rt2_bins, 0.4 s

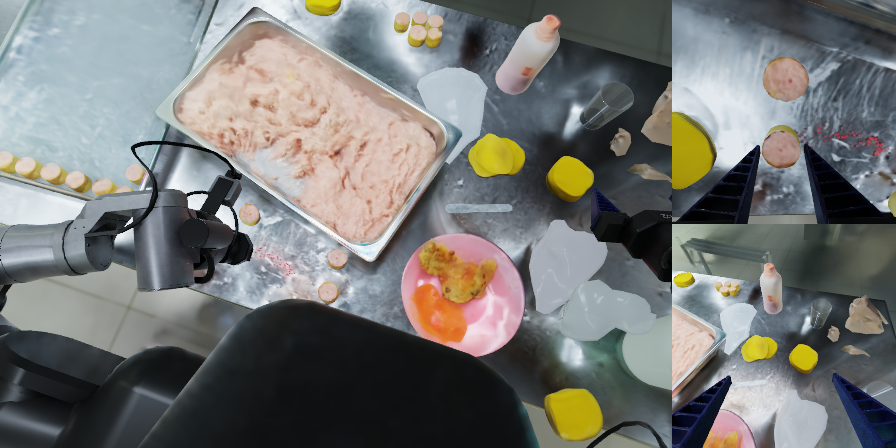R 444 -327 276, 80 20 -57, 24 -97 0, 103. L 252 241 33, 27 0 -96, -1 -100 0, 46. Camera 133 -2 807, 27 9 -96, 31 -95 0

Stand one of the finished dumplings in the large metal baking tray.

0 128 128 128 128 128 128 0 130 128 121 127 128 128 163
